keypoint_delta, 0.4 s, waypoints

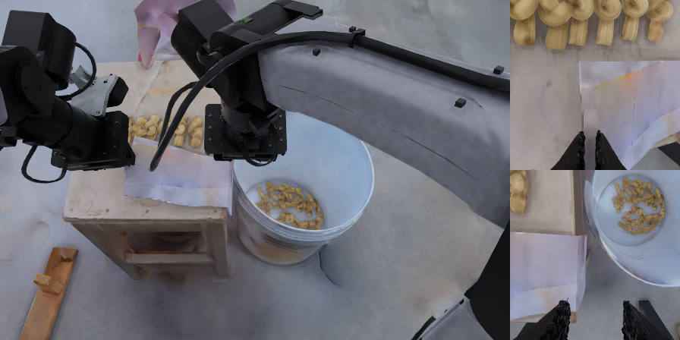R 15 457 274, 1 98 20, 100 -1 2, 36. L -161 483 271, 33 92 21, 94 -33 -4, 8. Camera 553, 6 88 47, 100 -7 0

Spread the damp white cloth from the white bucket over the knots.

R505499495493499497502500501 L526441494505496500522493500
